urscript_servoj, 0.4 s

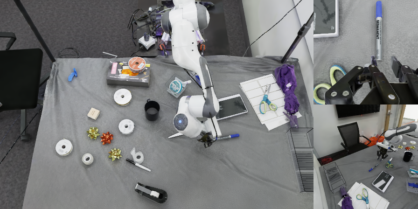R joints -12 66 18 -60 16 116 67, 741 112 60, -10 53 -84, 98 18 -1, 34. Camera 1208 -183 1381, -45 1 -90, 0 100 1
servoj([-0.2017, 1.1549, 0.3225, -1.0531, 0.2833, 2.0332, 1.1761])
rq_move(158)

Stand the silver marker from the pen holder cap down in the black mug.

servoj([-0.1811, 1.1912, 0.3256, -1.0353, 0.2794, 2.0582, 1.1786])
rq_move(157)
